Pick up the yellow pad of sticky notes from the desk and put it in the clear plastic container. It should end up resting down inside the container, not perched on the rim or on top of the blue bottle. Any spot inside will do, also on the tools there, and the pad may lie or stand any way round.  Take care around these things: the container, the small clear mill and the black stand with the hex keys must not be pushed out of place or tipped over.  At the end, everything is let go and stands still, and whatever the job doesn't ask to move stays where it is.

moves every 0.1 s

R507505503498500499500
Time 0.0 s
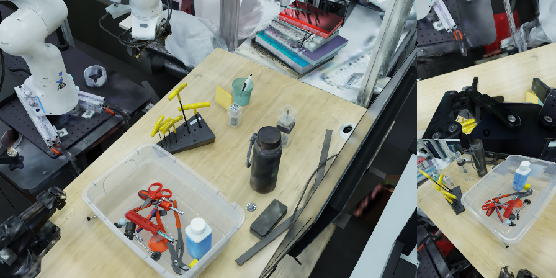C549 R452728537494596528577486562088e350622554

R515510506496499498500
R526518510493499496488
R534525514491499495488
R539529516490500495490
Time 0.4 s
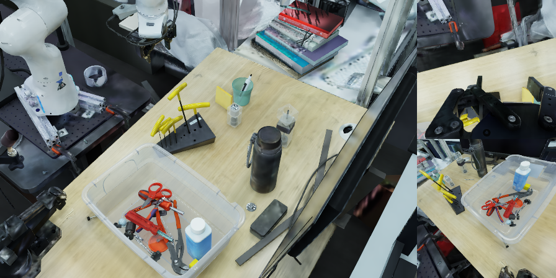C549 R459732539498597522575487565077e353621553

R540531516489500494490
R541531514489500494491
R542530512489499494493
R543529511489499494490
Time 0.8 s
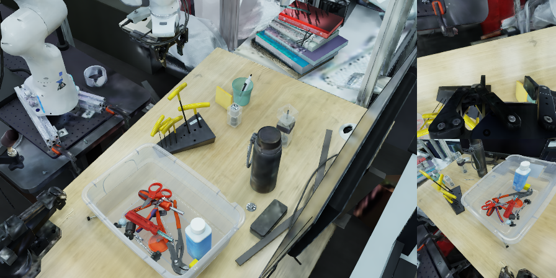C549 R470741543504599511573489567066e363620551

R544529510489499494490
R545529510489499494492
R546530507489500494493
R547531506489500493493
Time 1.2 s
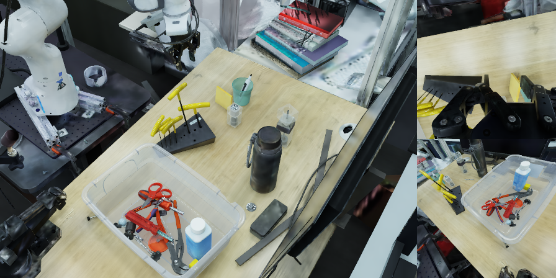C549 R481749546510599498571494570053e375621547

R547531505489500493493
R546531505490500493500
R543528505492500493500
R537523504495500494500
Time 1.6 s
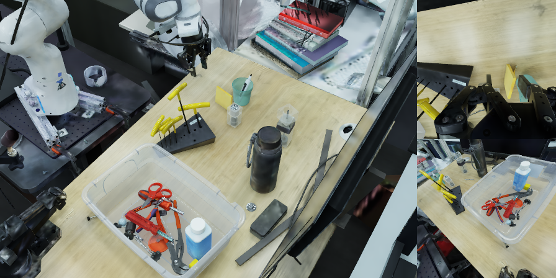C549 R492757547517598485569499572050e389623540

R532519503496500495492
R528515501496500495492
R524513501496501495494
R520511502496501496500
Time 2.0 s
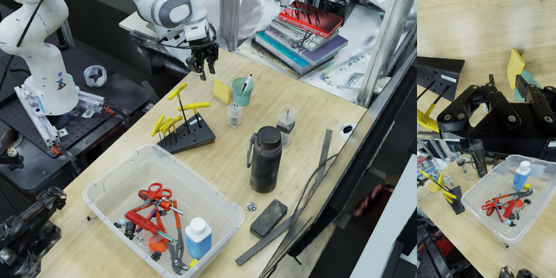C549 R499762547521596481569499572042e398627535

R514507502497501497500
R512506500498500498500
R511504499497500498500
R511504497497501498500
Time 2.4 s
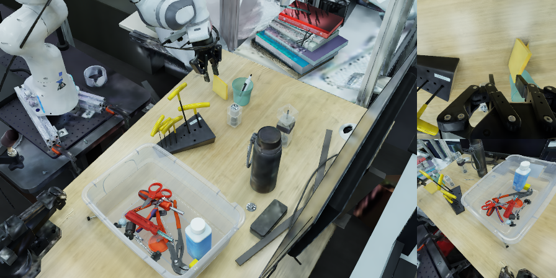C549 R502764548523595480568499573042e402629534

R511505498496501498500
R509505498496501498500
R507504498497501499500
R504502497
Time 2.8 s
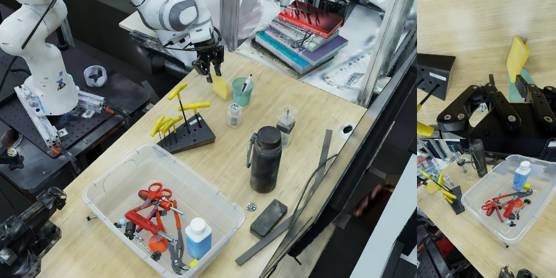C549 R504765548525595479568499573042e404630533

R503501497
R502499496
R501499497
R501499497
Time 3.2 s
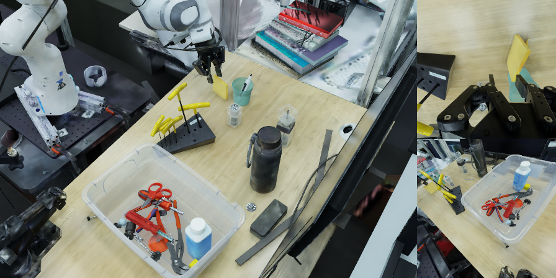C549 R505766548525594478569499573042e405630533

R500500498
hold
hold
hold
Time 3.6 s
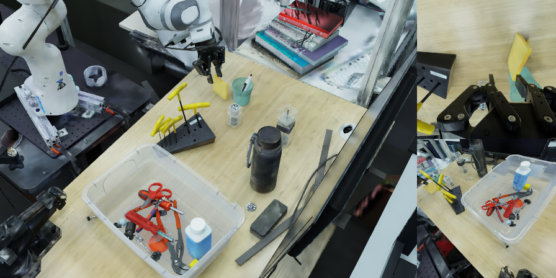C549 R505765547524594477569500572042e405630534

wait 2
R500501508500503500500
R501502516500506500500
R503507529500513500500
R505511539500519500500
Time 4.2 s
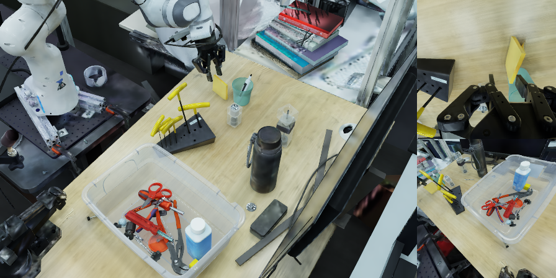C549 R505766552523594474575500566042e407631535

R509525531500515500500
R512537519501509500500
R512541503501504501500
R511539494
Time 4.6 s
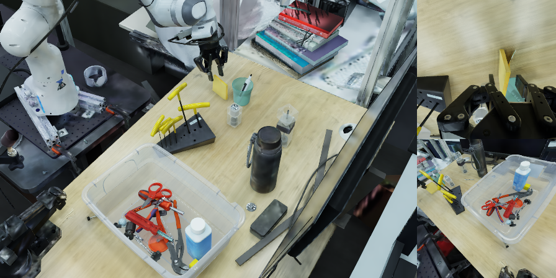C549 R506774558520594471581501559042e414636537

R510529494
R509519498
R506509502502500499460
R504504504502500499460
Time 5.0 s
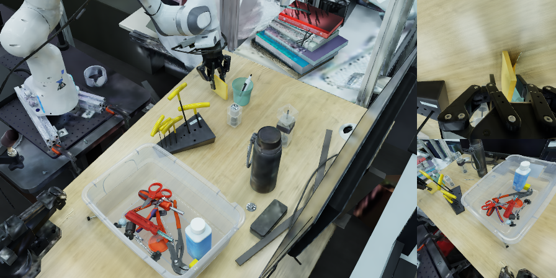C549 R508781555518594470582502558035e419640535

R503501505502499499461
R502500505502499499470
R502500504502499499479
R501500503502499499489
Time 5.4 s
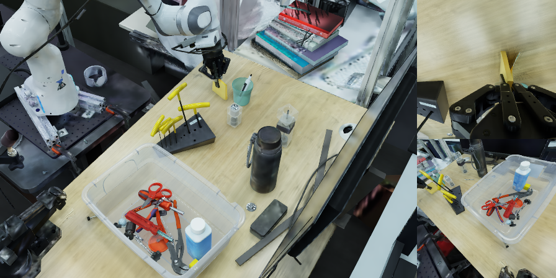C549 R508780556519594470582502558003e419641535

R501500503
R501501503
R500501502
hold
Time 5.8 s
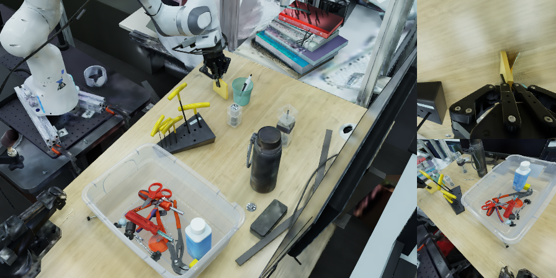C549 R509781556520594472581500558003e419641535

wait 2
R498500500
R498490500
R498480500
R498461498
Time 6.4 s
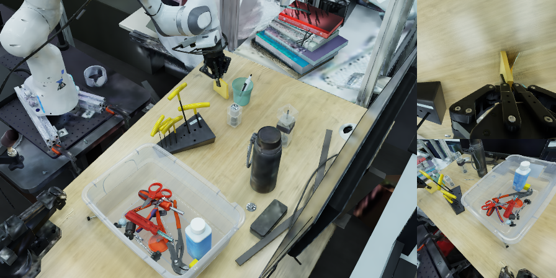C549 R509779557520594472581499558003e418640535

R497443495
R495432487
R492428477
R488447477498500503497
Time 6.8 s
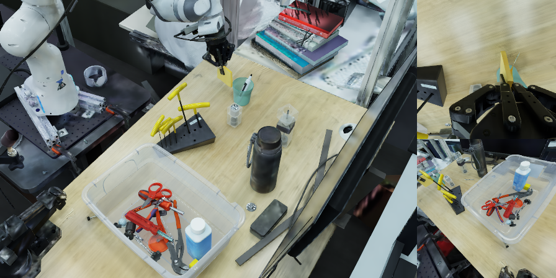C549 R513763555523594474581496558003e411634536

R485468482498500503497
R484486490498499504497
R485496495498499504497
R488498497499500504497
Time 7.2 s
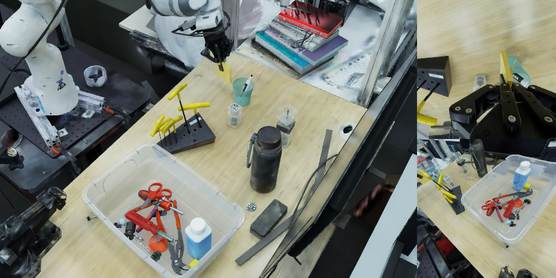C549 R511759553523594473581497559003e406631537

R490496496499500504497
R493495496499500503497
R495494497
R497496498
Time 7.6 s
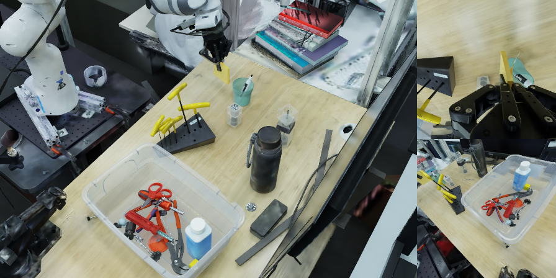C549 R509758552520594472581500559003e405630537

R498498499
hold
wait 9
R502497497
R503493492
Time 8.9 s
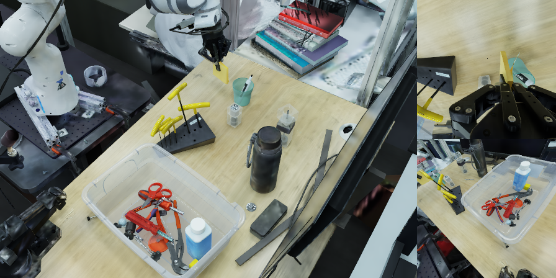C549 R508757551520594472581500559003e404629537

R505479476500499500497
R508464461500498500497
R510453450500497499497
R510447445499497499497
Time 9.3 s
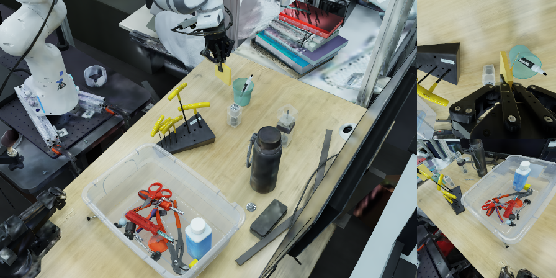C549 R511749541519594473580500559003e399627536

R507448443499496499497
R504451442499496499497
R500460445499496500497
R498468449499497500497
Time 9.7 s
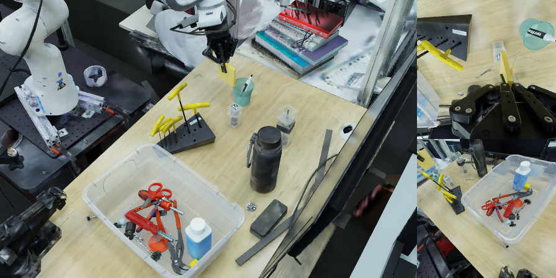C549 R512736523521594474579499562003e392624536

R497475455
R495480457499497500497
R494483456
R493484455
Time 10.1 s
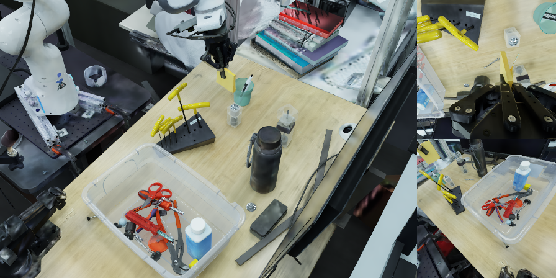C549 R511730509521594474577500563003e388623536

R491488454500497500497
R489491454500497499497
R489493454500497499497
R488496454500497498497
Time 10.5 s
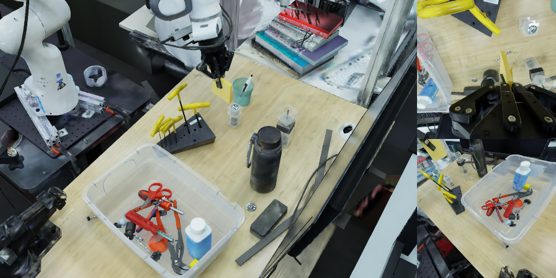C549 R507727495520595475576501565003e386622534

R487498455499497498497
R486500456499497498497
R485500456499497498497
R485500456500497498497
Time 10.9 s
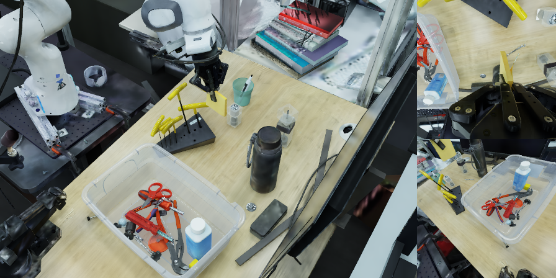C549 R503728481520595475575501566003e385622532

R485500456500497497497
R486500455499497497497
R486501455499497498497
R487501455499497498497
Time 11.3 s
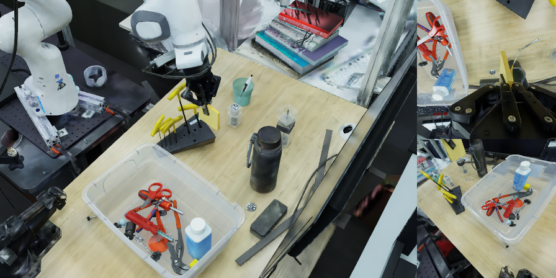C549 R497727467521595476574501567003e384622530

R488502455499497498497
R489503454499497498497
R491504453499497498497
R492506452499497498497
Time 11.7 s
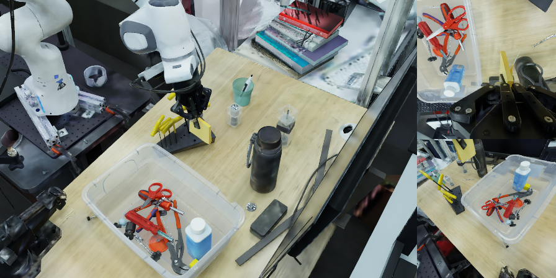C549 R491727454522595476573501569003e384623528

R493506450499497498497
R494507450500497498497
R494510450500497498497
R493514450499497498497
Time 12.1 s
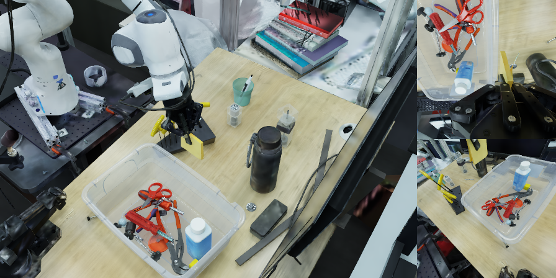C549 R486729441522595477571500570003e385624524

R493517451499497498497
R491523454499497499497
R490527456499497499497
R490530458499497499497
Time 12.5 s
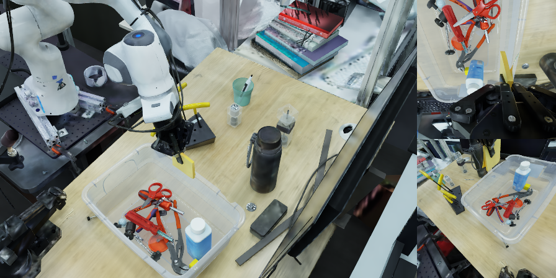C549 R480734429523595478570500571003e387626518

R489535462498497498497
R489539466498497498497
R489541470498497498497
R489544474499497499497
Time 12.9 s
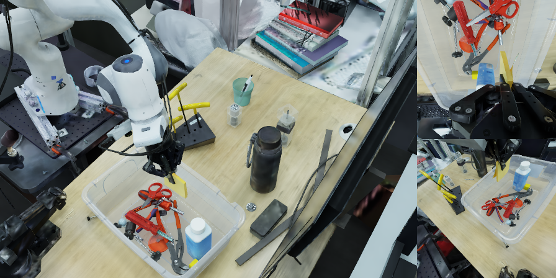C549 R475745421524595478568500573003e390629511

R489546477499497499497
R490547479498497499497
R494547482498498499497
R498545487
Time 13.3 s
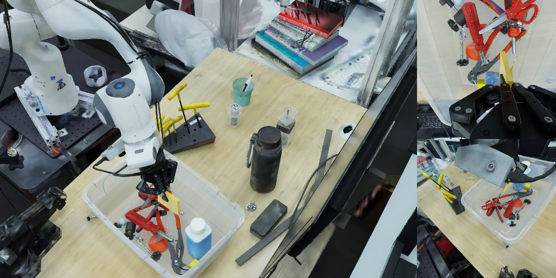C549 R470757416524595479567500574003e392633504

R501538491
R504532493
R505526493
R505522493
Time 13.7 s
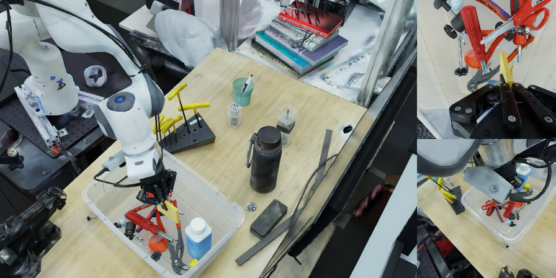C549 R469766415524595479567500574003e395637499

R505519493
R506514493
R506513493
R506513493
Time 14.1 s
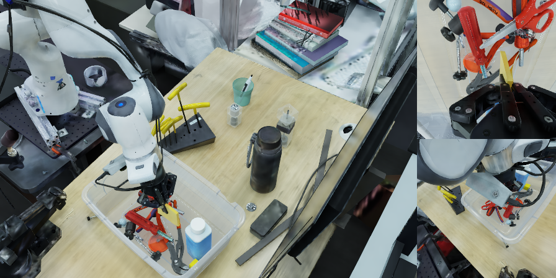C549 R469770415524595479567500574003e396639497

R506513493
R505514493
R505514493
R505511493
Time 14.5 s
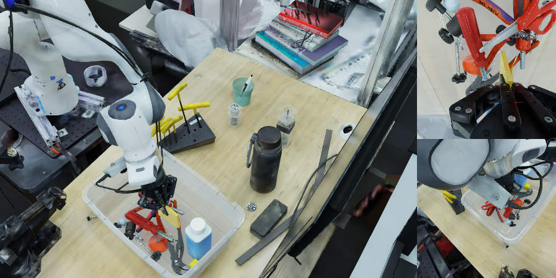C549 R469772415524595479567499574003e396640496

R505508493
R505506493
R505505493
R504505495
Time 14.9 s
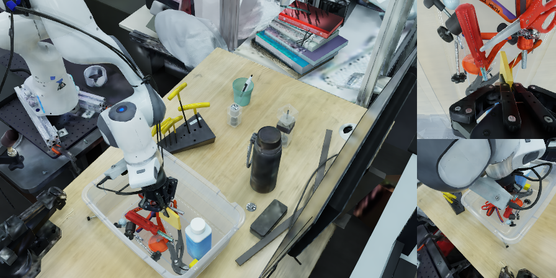C549 R470773414525594478567500574003e397641495

R503504497
R502502498
hold
hold
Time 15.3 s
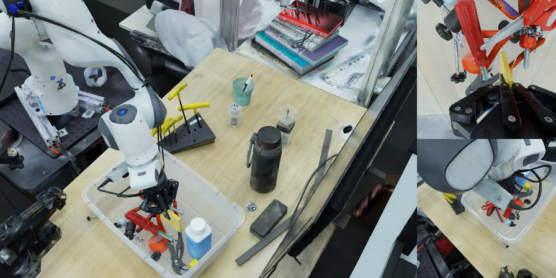C549 R471774413525594478567500575003e398642494

hold
hold
hold
hold
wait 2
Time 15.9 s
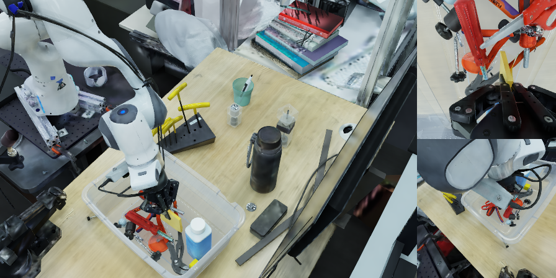C549 R471774413525594477566500575003e398642494

hold
hold
R499499501500500500540
R499499501500500500540
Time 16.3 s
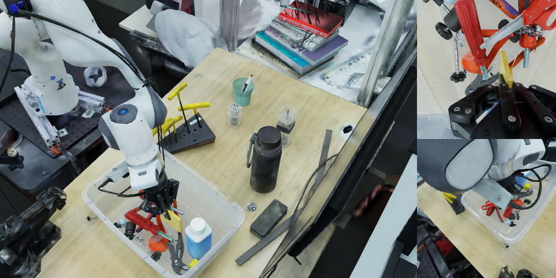C549 R471774413525594477566500575010e398642494

R499499501500500500539
R499499501500500500530
R499499501500500500522
R499499501500500500513
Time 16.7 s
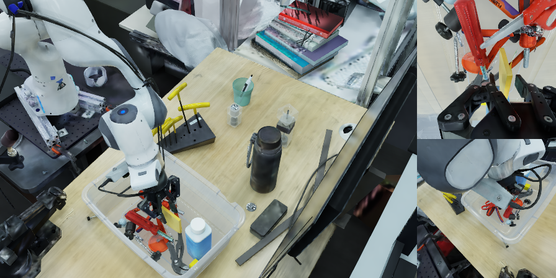C549 R471774413525594477566500575043e398642494

hold
hold
R499500502
R499500502
R499500502
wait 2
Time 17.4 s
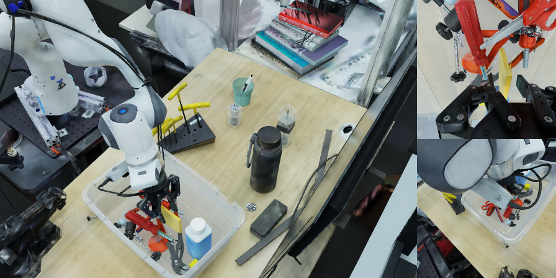C549 R471774414525594477566500575045e398642495

hold
R500490500500500500517
R500480500500500500517
R500462500500500500529
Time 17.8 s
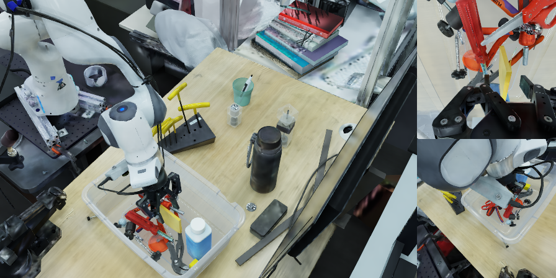C549 R471771413526594476566501575060e397640496

R499448502501500500520
R497439504502500501524
R496434505503501501516
R495434506503501501513
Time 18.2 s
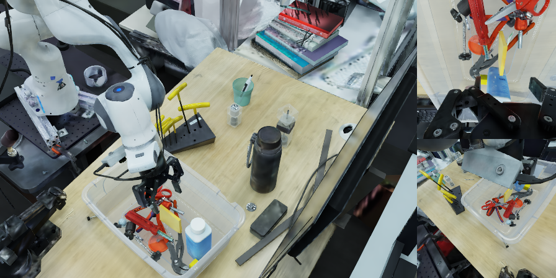C549 R471754412526593475566502576085e392634503

R496435506503501500507
R497456506503501500500
R499476505504502500500
R501493505504502500500
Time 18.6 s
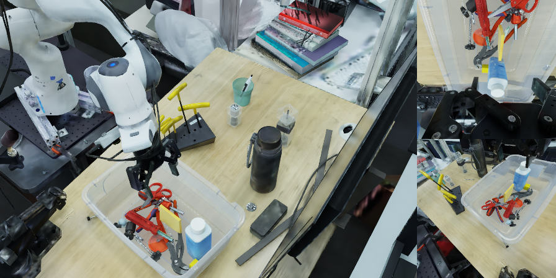C549 R470739413525593475565503576089e387628510

R502503504504502500500
R502505503504501499500
R503504502503501499500
R503503501503501499500
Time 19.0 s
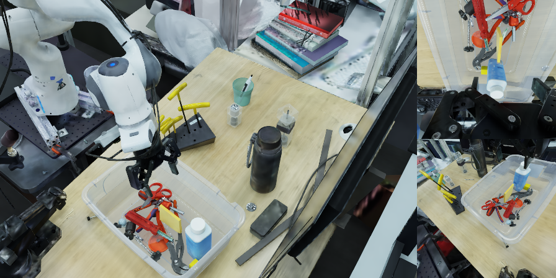C549 R470740414525594476566501575089e387628511

R503502499
R503502498
R503500497
R503500496
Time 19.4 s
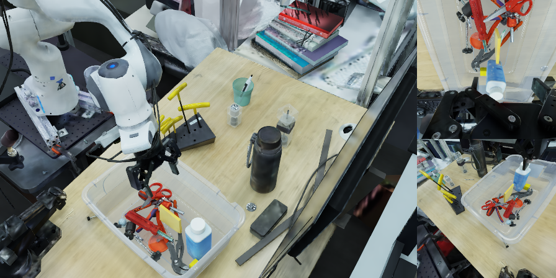C549 R470740414525594478567500574089e387628510

R502499497
R501499498
hold
hold
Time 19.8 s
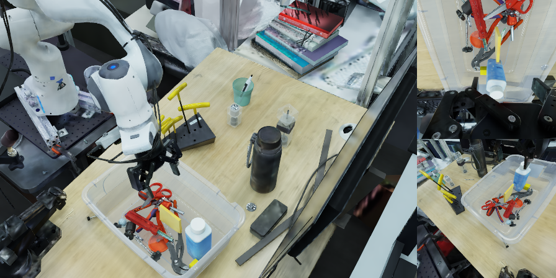C549 R471740413525594478567500574089e388629510

hold
hold
hold
hold
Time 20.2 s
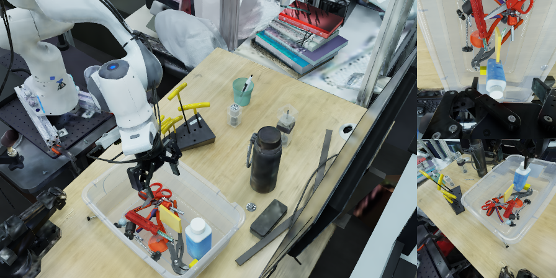C549 R471740413526594478566500575089e388629510

hold
hold
hold
hold
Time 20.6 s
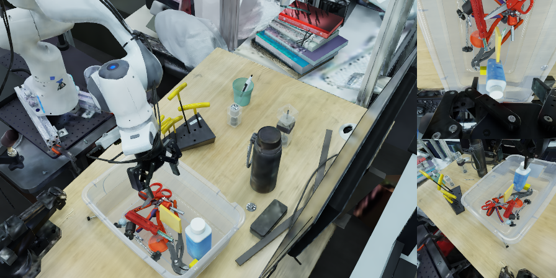C549 R471740413526594478566500575089e388629510

hold
hold
hold
hold
